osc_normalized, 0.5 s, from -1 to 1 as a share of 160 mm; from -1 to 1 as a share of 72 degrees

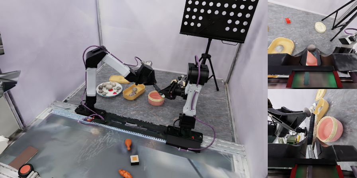R 243 -117 107, 28 95 -16, 34 -25 -90, 32. L 304 -40 144, 91 -22 -34, -12 -95 30, 32. Camera -778 -256 817, 79 26 -56, 32 -95 0

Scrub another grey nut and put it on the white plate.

[0.010, 0.000, 0.007, 0.001, -0.004, -0.007, 1.00, -0.240, -0.182, 0.002, 0.000, 0.000, -0.089, 1.00]
